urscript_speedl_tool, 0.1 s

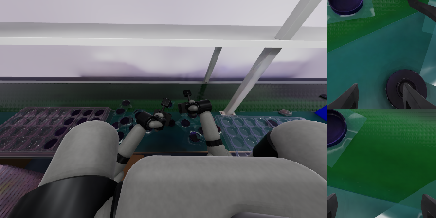R 153 492 488, -17 71 69, 97 -1 25, 75. L 23 479 393, 35 65 67, 89 0 -46, 40. Base. Camera 556, 1 72 69, 100 -1 0

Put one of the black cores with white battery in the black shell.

speedl(in_tool([-0.136, 0.049, -0.088, -0.03, -0.14, -0.03]), a=5) # right
rq_move(38) # right
speedl(in_tool([-0.008, 0.082, 0.027, -0.14, -0.11, -0.06]), a=5) # left
rq_move(140) # left
set_base([0.000, 0.000, 0.00])
